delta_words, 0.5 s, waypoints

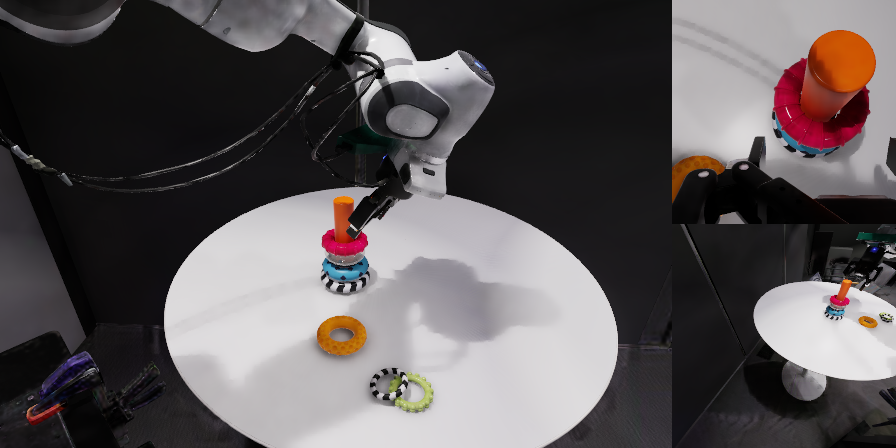R 46 384 688, -42 86 29, 59 1 81, 88. Camera 537, -1 48 88, 100 2 0

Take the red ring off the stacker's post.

R left 3 down 54 away 6 cw 3 tipright 1
